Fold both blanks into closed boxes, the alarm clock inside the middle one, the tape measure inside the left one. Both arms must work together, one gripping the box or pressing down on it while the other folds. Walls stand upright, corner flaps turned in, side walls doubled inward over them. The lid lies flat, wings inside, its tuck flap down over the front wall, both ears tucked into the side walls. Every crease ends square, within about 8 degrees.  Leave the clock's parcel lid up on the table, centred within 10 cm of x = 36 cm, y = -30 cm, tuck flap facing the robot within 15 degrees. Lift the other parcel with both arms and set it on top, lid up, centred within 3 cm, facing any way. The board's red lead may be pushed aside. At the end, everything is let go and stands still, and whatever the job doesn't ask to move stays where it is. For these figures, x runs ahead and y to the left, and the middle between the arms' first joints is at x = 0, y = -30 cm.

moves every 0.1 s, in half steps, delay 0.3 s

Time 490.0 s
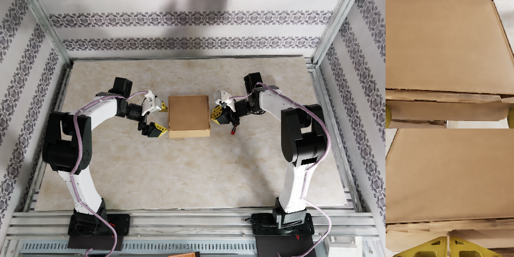C560 R513711388412548497499504600000 L472710384589546502505495400083

R464516524504486514500 L531520539510512490500
R465520515504486514500 L531524530510512490500
R464522503504486514500 L529526518510512490500
R465520497506486514500 L530524512511512488500
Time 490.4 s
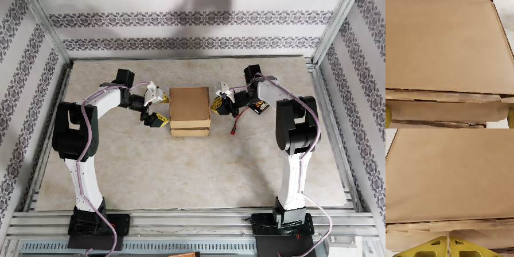C560 R513715397412547497499504600000 L473713393589546501504494400083

R465514497509486514500 L530516512514512487500
R465516497509488514500 L530514512516512488500
R464520495509488514500 L530520512516510488500
R464526495507488513500 L531524510515510490500
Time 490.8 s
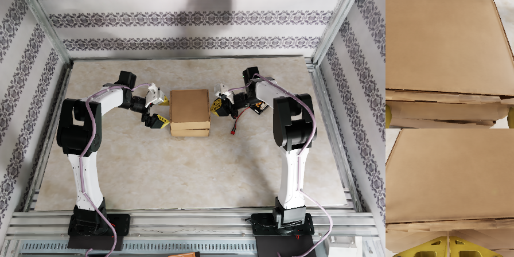C560 R513718397412547495498506600000 L472717393588547500504491400083

R464528495506488510500 L529526509515510490500
R464526495507488508500 L529526509514510491500
R464526495505488507500 L530524507513510493500
R463520494508488506500 L534518509514510494500
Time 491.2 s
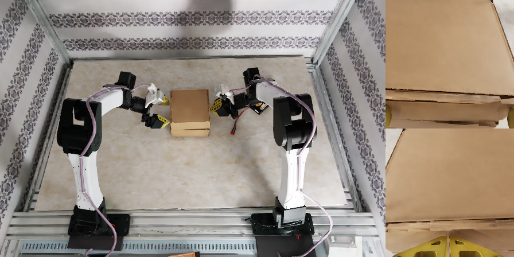C560 R513718397411545496498505600000 L472718393589545500504493400083

R460516494510486507500 L536514508514512494500
R460516494510486507500 L536514508514512494500
R460516494510486507500 L536514508514512494500
R460516494508488506500 L536514510514512494500
R460516494508488506500 L536514510514512494500
R460516494508486506500 L536514508514512494500
R460516494510486507500 L536514508514512494500
R460516494508488506500 L536514508514512494500
R460516494508488506500 L536514510514512494500
R479508498511490506500 L518508509516508495500
R496502500512494507500 L499500511517504493500
R515494497511496506500 L481492506517502493500
R532488495511500506500 L464486503516500495500
R550458483510498503500 L448456488517502498500
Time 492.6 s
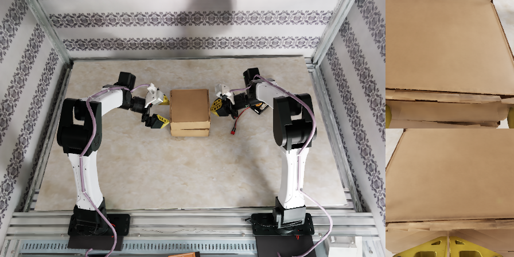C560 R513718397410544496497504600000 L472718394590544500504493400083

R566428470510498503500 L434422476517502498500
R568402462512494502500 L433406460514504499500
R561394458512492502500 L436404454514506499500
R535428469509492500500 L463440467509508500500
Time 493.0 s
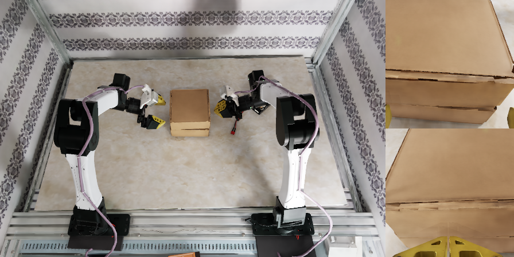C560 R520717395410543497498504600000 L465715392591542503505496400083

R511466476504492500500 L485474481504508500500
R496494482502492501500 L503498490503508499500
R493500492502494501500 L505500498504506500500
R494498494503494499500 L504500505506504501500
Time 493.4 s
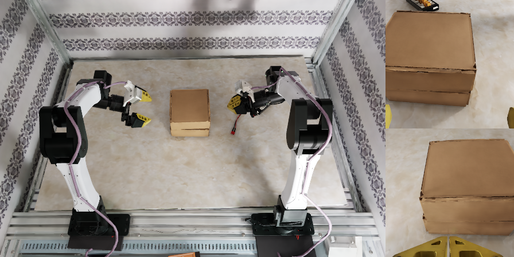C560 R528705392409542498498501600000 L457704388591541504505499400083

R493498496 L503500506506504501500
R493500496 L503500506506504501500
R494500499 L503500506506504501500
R493500501504496500500 L503500506506504501500
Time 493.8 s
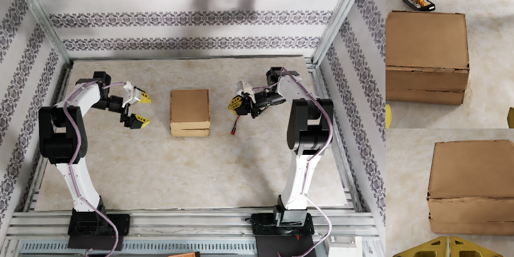C560 R528705390409542496497502600000 L457704386591541503504498400083

R495500502 L503500506506504501500
R496498503 L503502506
R496500503 L503506504
R496500503 L504510502
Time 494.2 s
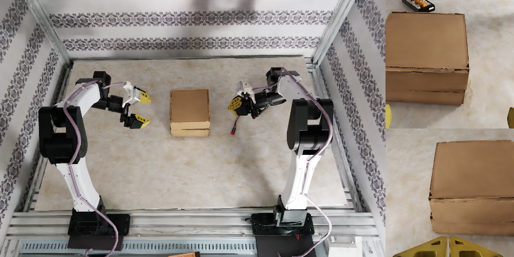C560 R528705390409542496497502600000 L457704386591541503504499400083

R497502501 L503510499
R497502501 L500510500
R498504499 L500506500
R498504499 L500504500
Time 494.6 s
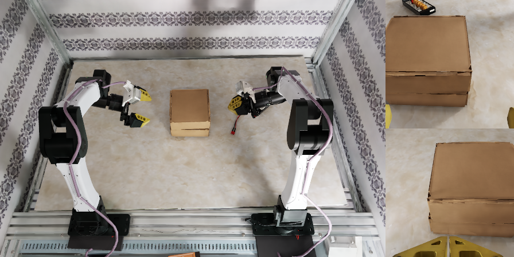C560 R528705390409542496496500600000 L457703387591541503502502400083

R498504499
R500504500
R500504500
R500504500
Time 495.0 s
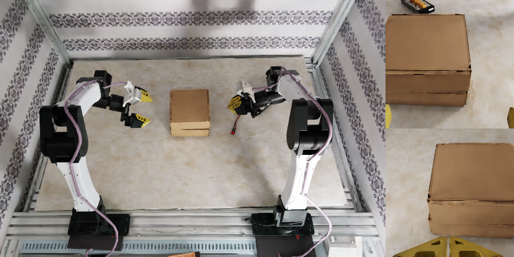C560 R528705390409542496495500600000 L457704387591541502502501400083

R500504500
R500504500
R500504500
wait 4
R500502500500500500540
R500502500500500500540
R500502500500500500540
R500502500500500500540
R500500500500500500540
R500500500500500500523
R500500500500500500507
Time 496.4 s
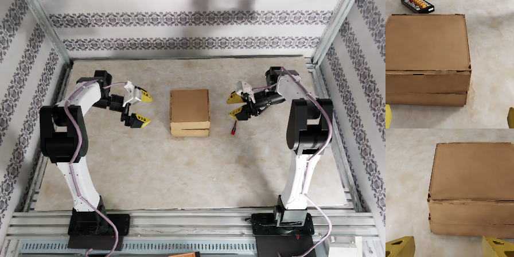C560 R528705390409542496495500600066 L457704387591541502502501400083

hold
hold
hold
hold
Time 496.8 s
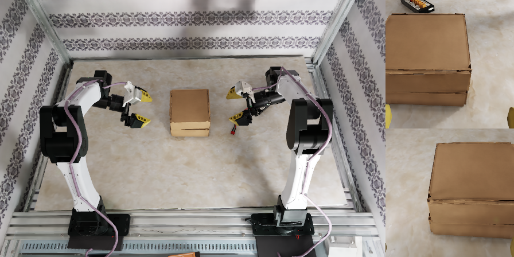C560 R528705390409542496495500600089 L457704387591541502502501400083

hold
hold
hold
hold
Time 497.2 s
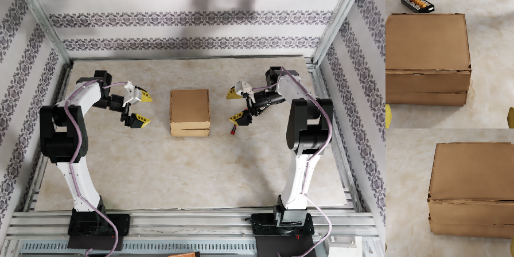C560 R528705390409542496495500600089 L457704387591541502502501400083

hold
hold
hold
hold
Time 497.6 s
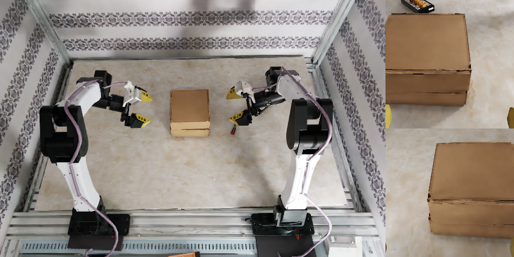C560 R528705390409542496495500600089 L457704387591541502502501400083

hold
hold
hold
hold
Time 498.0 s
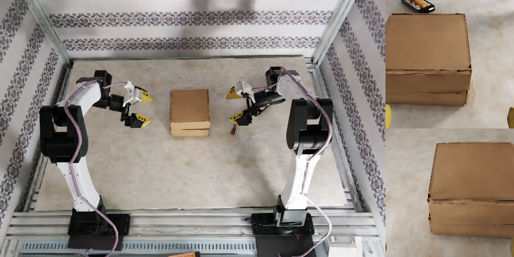C560 R528705390409542496495500600089 L457704387591541502502501400083

done
